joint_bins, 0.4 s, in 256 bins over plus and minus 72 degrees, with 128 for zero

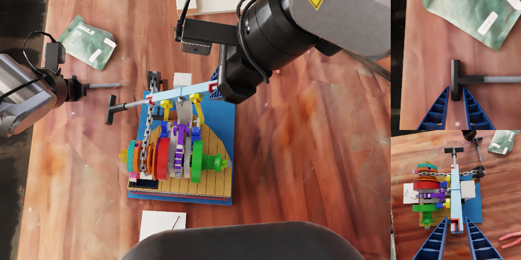R joints -108 -67 79 -96 61 -70 64, 407 -61 281, 8 41 -91, 99 -16 1, 29. L joints -81 57 -97 -69 -102 -35 -134, 566 298 16, 48 3 -87, 0 -100 -4, 23. Camera 134 -7 775, 37 -3 -93, -7 -100 0

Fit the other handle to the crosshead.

127 127 127 129 126 126 127 77 126 130 129 125 129 126 128 0
